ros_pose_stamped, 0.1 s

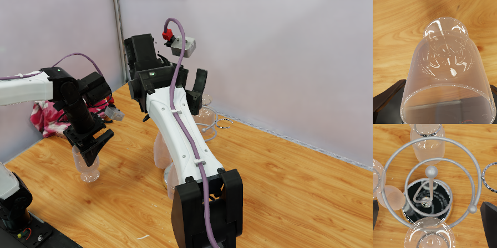R 345 -3 343, 89 10 -44, 12 -99 1, 93. L 219 247 130, 20 -4 -98, -26 -96 -2, 68. Camera -237 -397 820, 66 43 -62, 55 -84 0
right_pose: {position: {x: 0.3449, y: -0.0025, z: 0.3434}, orientation: {x: -0.847, y: -0.054, z: -0.528, w: 0.025}}
right_gripper: {position: 0.0930}
left_pose: {position: {x: 0.2185, y: 0.2474, z: 0.1301}, orientation: {x: 0.986, y: -0.133, z: 0.105, w: 0.005}}
left_gripper: {position: 0.0679}

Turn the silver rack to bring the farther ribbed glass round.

right_pose: {position: {x: 0.3534, y: 0.0020, z: 0.3398}, orientation: {x: -0.842, y: -0.049, z: -0.536, w: 0.039}}
right_gripper: {position: 0.0821}
left_pose: {position: {x: 0.2224, y: 0.2466, z: 0.1270}, orientation: {x: 0.984, y: -0.133, z: 0.117, w: 0.005}}
left_gripper: {position: 0.0511}
